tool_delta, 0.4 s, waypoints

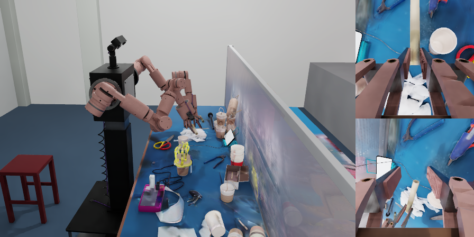R 110 696 1730, 45 87 20, -79 50 -35, 45. L 95 730 1888, 12 89 -45, -98 5 -16, 16. Camera 870, 0 34 94, 100 0 0

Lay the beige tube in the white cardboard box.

R505499501500500499500 L573503541510504473497
